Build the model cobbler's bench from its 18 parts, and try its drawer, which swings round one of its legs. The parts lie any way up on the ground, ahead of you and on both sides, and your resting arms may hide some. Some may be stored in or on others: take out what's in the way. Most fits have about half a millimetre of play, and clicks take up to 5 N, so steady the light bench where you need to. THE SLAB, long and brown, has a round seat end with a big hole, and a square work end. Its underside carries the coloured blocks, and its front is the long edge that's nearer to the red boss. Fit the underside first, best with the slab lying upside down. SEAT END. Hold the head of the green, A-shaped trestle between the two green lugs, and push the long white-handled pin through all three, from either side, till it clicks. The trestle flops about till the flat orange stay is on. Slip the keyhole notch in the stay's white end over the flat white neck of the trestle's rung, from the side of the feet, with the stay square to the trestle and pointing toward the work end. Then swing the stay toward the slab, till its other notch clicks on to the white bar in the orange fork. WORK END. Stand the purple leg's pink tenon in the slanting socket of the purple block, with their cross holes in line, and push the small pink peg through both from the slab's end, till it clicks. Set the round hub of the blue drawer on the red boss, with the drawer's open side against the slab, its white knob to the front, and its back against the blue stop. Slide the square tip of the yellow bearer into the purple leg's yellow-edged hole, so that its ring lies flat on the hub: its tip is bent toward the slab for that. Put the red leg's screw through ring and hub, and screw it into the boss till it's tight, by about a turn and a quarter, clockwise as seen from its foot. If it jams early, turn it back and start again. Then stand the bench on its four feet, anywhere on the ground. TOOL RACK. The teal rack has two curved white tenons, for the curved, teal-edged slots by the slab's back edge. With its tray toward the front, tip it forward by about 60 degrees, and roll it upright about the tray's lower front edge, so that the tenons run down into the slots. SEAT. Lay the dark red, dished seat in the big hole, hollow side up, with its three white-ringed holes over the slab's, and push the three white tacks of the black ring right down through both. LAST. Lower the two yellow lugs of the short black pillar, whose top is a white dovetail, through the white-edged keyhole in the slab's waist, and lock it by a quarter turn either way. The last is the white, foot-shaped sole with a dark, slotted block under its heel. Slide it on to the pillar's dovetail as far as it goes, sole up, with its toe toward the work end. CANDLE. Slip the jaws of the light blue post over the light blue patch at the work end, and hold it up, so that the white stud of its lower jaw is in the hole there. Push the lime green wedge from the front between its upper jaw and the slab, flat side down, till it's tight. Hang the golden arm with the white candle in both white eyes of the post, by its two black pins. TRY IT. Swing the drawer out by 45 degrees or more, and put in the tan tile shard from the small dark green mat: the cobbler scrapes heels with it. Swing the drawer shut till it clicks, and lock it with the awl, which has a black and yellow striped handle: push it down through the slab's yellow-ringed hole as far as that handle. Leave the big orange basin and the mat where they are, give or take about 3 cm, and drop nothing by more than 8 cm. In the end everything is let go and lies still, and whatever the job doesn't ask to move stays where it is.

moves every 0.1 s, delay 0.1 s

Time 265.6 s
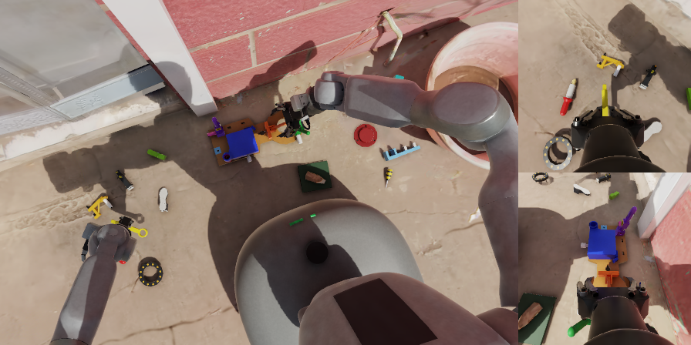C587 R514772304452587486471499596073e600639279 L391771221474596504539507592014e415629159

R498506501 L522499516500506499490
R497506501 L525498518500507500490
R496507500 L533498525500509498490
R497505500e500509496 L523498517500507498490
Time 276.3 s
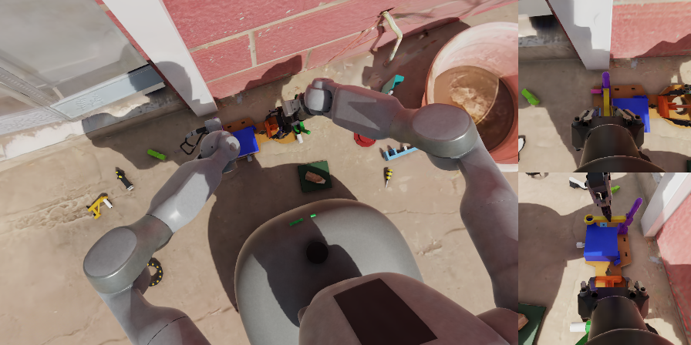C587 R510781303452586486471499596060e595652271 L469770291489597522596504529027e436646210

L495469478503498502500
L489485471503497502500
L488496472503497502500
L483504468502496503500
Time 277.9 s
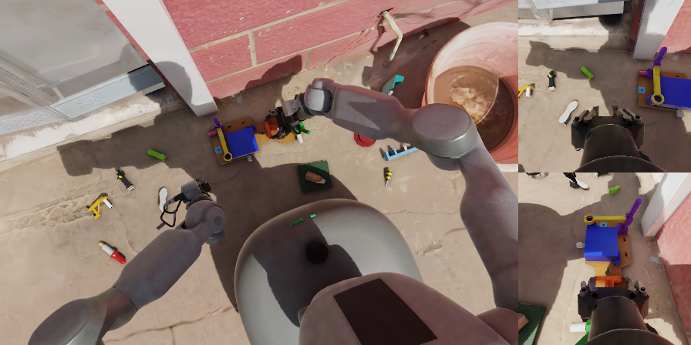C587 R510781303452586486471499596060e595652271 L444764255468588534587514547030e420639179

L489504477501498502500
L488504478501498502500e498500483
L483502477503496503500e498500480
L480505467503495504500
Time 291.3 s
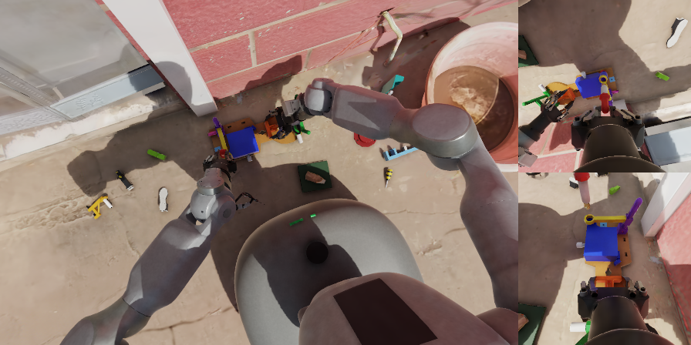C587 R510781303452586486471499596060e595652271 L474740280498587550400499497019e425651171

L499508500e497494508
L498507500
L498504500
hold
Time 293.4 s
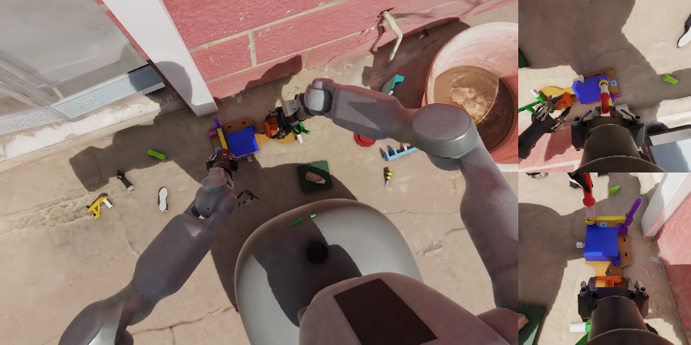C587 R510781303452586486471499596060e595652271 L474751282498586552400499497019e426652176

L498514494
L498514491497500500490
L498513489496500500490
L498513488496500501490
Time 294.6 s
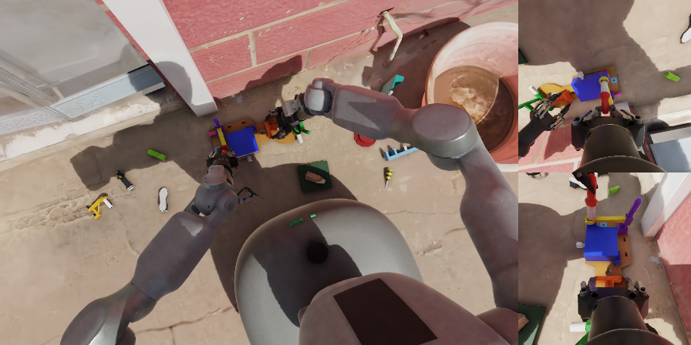C587 R510781303452586486471499596060e595652271 L474752284498585553400500497018e427652176

L498513486496500500490
L498513486496500500490
L499509486500500500490
L499506486503500500490
L500504487505500501490
L501499491507500501490
L502493496508500500490
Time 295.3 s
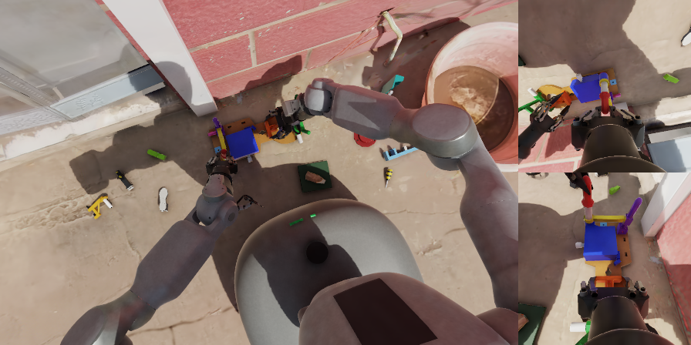C587 R510781303452586486471499596060e595652271 L473752281497581558400499497018e426652173

L502493496507501499490
L501496497504501500490
L500500497
hold
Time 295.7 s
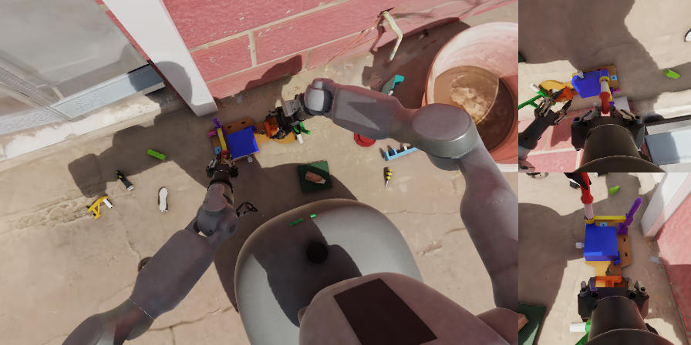C587 R510781303452586486471499596060e595652271 L474750281498576565400500497018e425651169

hold
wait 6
L498500499
L498501499
hold
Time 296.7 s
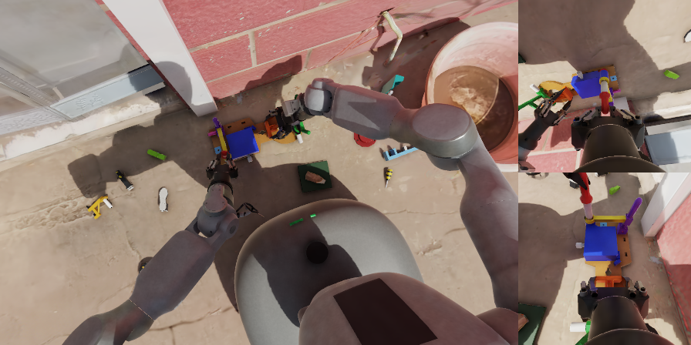C587 R510781303452586486471499596060e595652271 L474750280498576565400499497018e425651169

L500503500
L500504500
L500505500
L501505501
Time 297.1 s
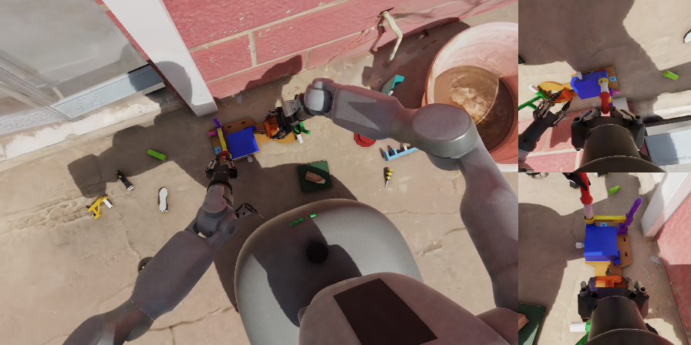C587 R510781303452586486471499596060e595652271 L473751280498576565400499497018e425651169

L501504501
L501502500
hold
hold
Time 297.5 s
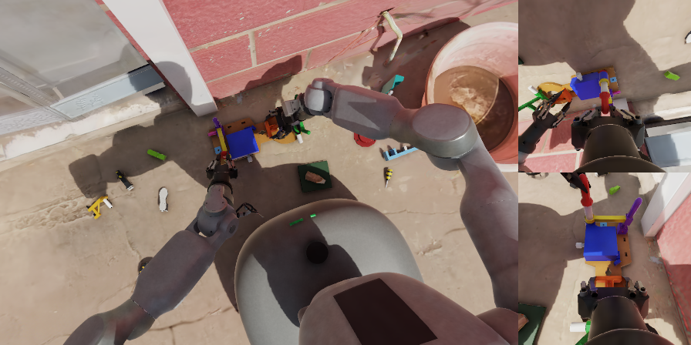C587 R510781303452586486471499596060e595652271 L474752280498576565400499497018e425652169

hold
L501503500
L501505500
L501506500
L501506500
L501507501
L500509501
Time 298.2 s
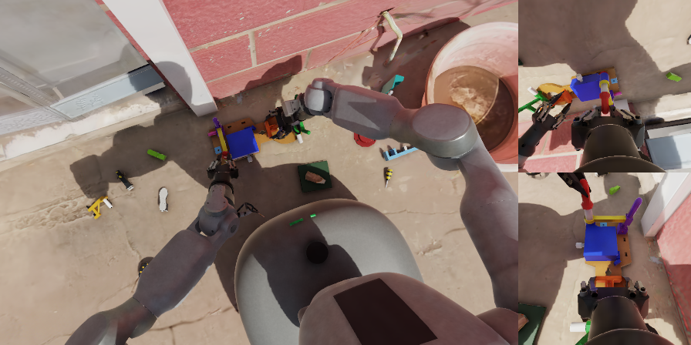C587 R510781303452586486471499596060e595652271 L474754280498576565400499497018e426653170

L500506501
L500506500
L500506501
L500505500
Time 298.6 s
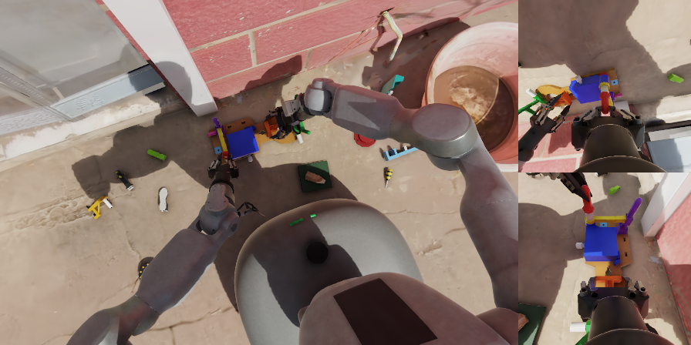C587 R510781303452586486471499596060e595652271 L474757280498576565400499497018e427654170

L500505500
L500506500
L500505500
hold
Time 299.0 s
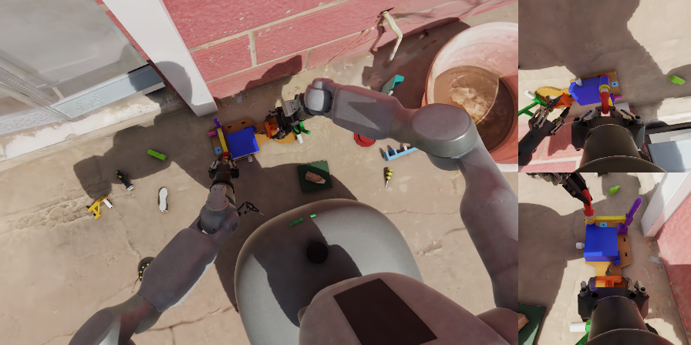C587 R510781303452586486471499596060e595652271 L474759280498576565400500497018e428655171

hold
hold
L500501500500500500515
L500500500500500500515
L500500500500500500513
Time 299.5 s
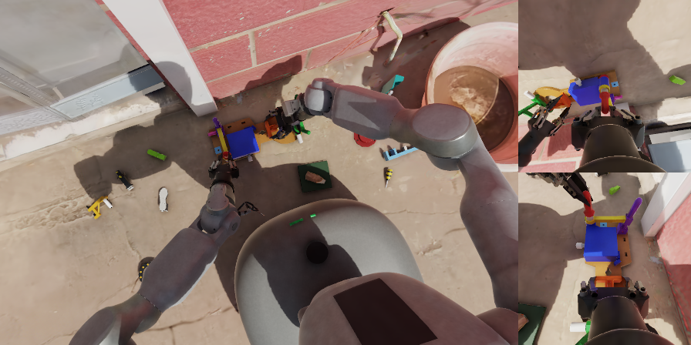C587 R510781303452586486471499596060e595652271 L474759281498576565400499497024e428655171

hold
hold
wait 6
L500492493
L501484486
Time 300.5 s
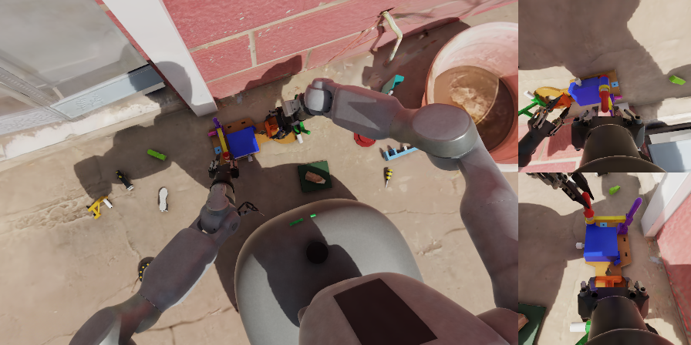C587 R510781303452586486471499596060e595652271 L474758280498576565400499497032e427654170

L501477487495497498500
L502474492491493497500
L501470505490491496500
L501475507489491495500
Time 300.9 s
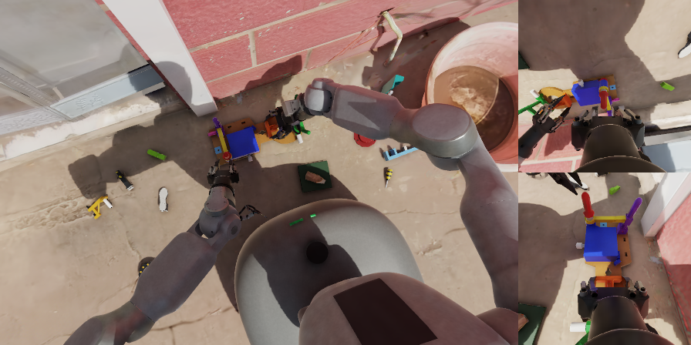C587 R510781303452586486471499596060e595652271 L474752274496583556400501490032e425651169

L499479510489490496500
L500483508488490496500
L500488508488490496500
L496491508488490496500
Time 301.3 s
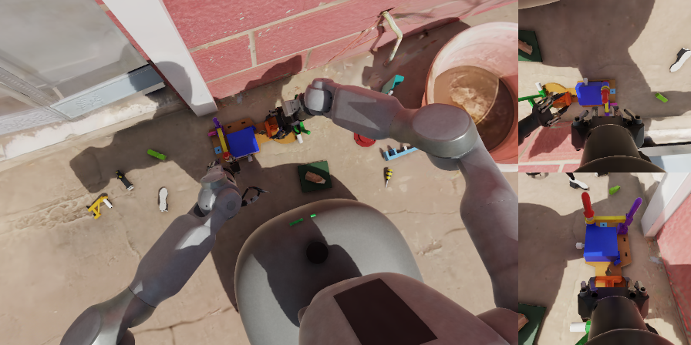C587 R510781303452586486471499596060e595652271 L475745275495592539403504476032e427653176

L497496507487490496500
L495498508487489497500
L496502507487489497500
L496505507488490497500e505492532
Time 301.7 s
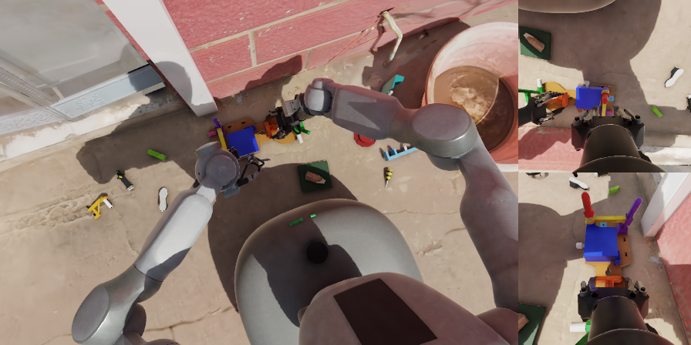C587 R510781303452586486471499596060e595652271 L475745276496598519408503461032e431655186

L495504505493494498500e498486524
L493504504495495500500
L497507500493495498500
L498506503493494498500e503491520
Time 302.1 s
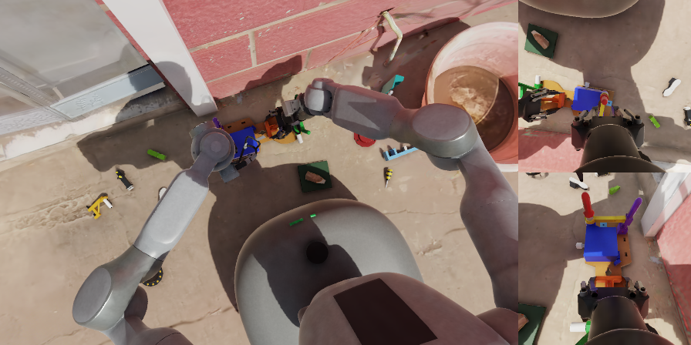C587 R510781303452586486471499596060e595652271 L475747277498600507412502453032e432653195

L496505503494494499500e501487521
L496503503497497500500
L497502501
hold
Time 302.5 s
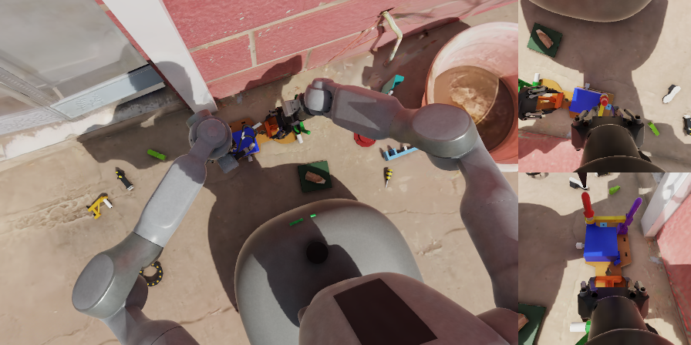C587 R510781303452586486471499596060e595652271 L474749278500600500415500448032e433650201

hold
hold
Le495487508
Le491474515
L496499500e490469517
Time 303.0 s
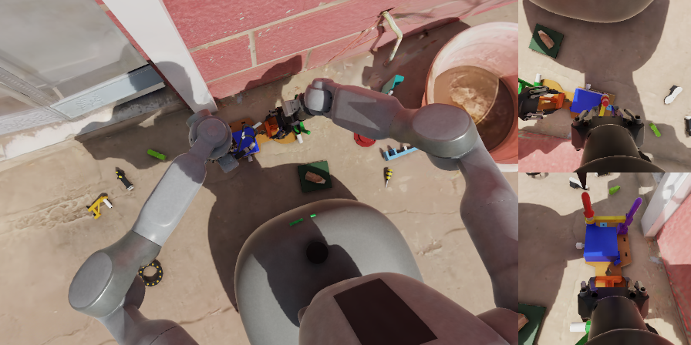C587 R510781303452586486471499596060e595652271 L475749278501600500415501447032e432647203

L497500499e492467519
Le494464521
L496499501e495460523
L496500500e498458524
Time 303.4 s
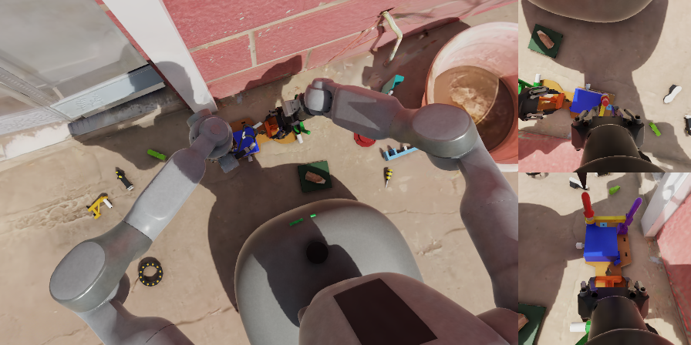C587 R510781303452586486471499596060e595652271 L475749278500600500415500448032e430637209

L495500500e500457526
L493500499e503456526
L492499500e506456526
L492499500e509457526
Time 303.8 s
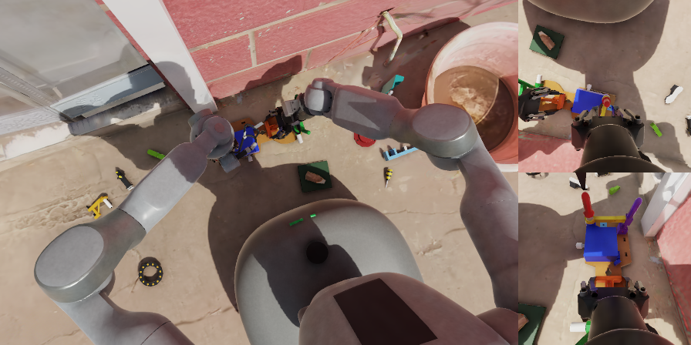C587 R510781303452586486471499596060e595652271 L476749278501600500414500448032e430625217

L492499501e512457527
L491499500e515458527
L490499501e518459526
L491498501e521460526
